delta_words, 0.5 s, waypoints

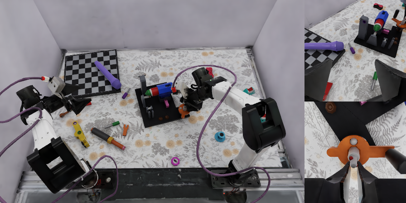R 154 886 493, -49 86 13, 27 0 96, 11. L -301 726 479, 75 9 66, 66 -1 -75, 80. Camera 963, -2 86 51, 100 2 0

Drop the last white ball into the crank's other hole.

R right 0 tipaway 0 open 15 L close 1
